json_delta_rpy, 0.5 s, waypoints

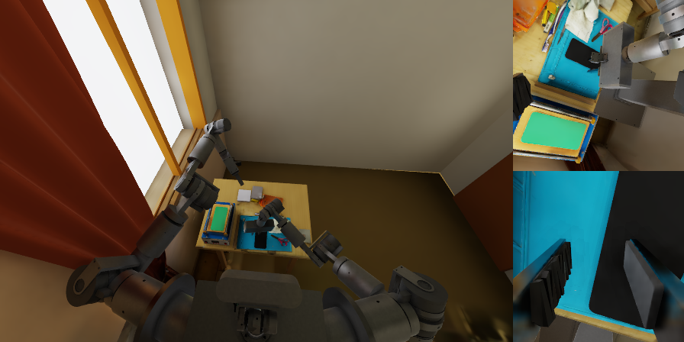R 441 38 54, 10 15 -98, 22 -97 -13, 35. L 571 138 418, -28 -45 -85, -81 -35 46, 96. Camera -103 4 1277, 65 4 -76, 8 -100 1

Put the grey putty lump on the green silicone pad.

{"right": {"position": {"x": 61.7, "y": 59.7, "z": -7.0}, "rotation": {"roll": 8.1, "pitch": -22.2, "yaw": 20.3}}, "left": {"position": {"x": -0.2, "y": -0.2, "z": -0.4}, "rotation": {"roll": -0.2, "pitch": 0.4, "yaw": 0.1}}}
